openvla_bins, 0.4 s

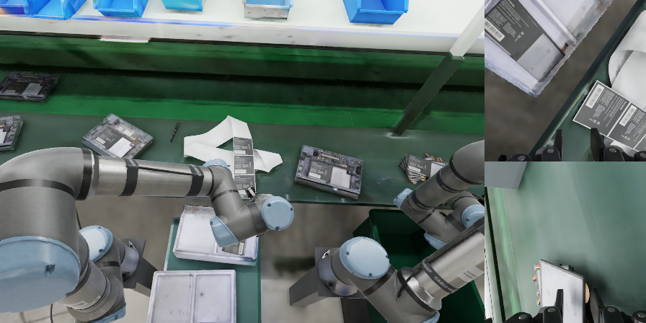R 824 84 1095, 34 -31 89, -26 88 40, 29. L 46 143 926, -12 7 99, -55 -84 0, 30. Camera 975, 3 -54 -84

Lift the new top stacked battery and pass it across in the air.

129 123 123 128 127 126 1 171 53 150 132 176 202 89
